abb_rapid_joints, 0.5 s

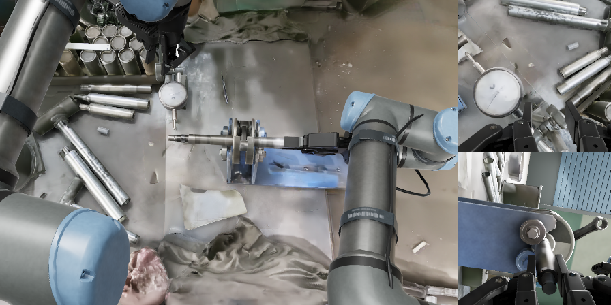R joints -82 -140 -62 -154 167 83, 615 -37 193, -36 93 -1, -16 -5 99, 21. L joints -80 -124 -57 -107 99 202, 649 264 237, -33 11 -94, 26 97 2, 35. Camera 288 -41 1048, 29 12 -95, 40 -92 1
T_ROB_R: MoveAbsJ [-82.3,-140.4,-62.0,-154.3,166.7,82.8], vmax, fine, tool0;
T_ROB_R: g_MoveTo 20.7;
T_ROB_L: MoveAbsJ [-80.3,-123.8,-57.1,-107.3,99.5,201.9], vmax, fine, tool0;
T_ROB_L: g_MoveTo 35.1;

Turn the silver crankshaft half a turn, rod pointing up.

T_ROB_R: MoveAbsJ [-82.3,-140.6,-61.7,-154.9,166.7,93.9], vmax, fine, tool0;
T_ROB_R: g_MoveTo 0.1;
T_ROB_L: MoveAbsJ [-80.4,-125.5,-54.3,-109.5,100.8,205.1], vmax, fine, tool0;
T_ROB_L: g_MoveTo 35.3;
